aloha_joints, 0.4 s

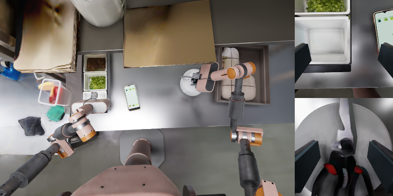R joints 131 -68 -98 -85 40 111 -60, 498 -349 114, 17 24 -96, 95 -31 9, 55. L joints -112 -94 151 -124 -2 129 -62, 395 168 180, 31 -1 -95, -1 -100 1, 78. Camera 275 -73 1030, 14 -1 -99, -5 -100 0
[-1.959, -1.646, 2.639, -2.161, -0.037, 2.248, -1.084, 1.00, 2.288, -1.181, -1.709, -1.481, 0.702, 1.944, -1.044, 0.70]

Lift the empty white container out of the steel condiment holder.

[-1.959, -1.646, 2.639, -2.161, -0.037, 2.248, -1.084, 1.00, 2.215, -1.148, -1.655, -1.730, 0.714, 1.905, -1.009, 1.00]
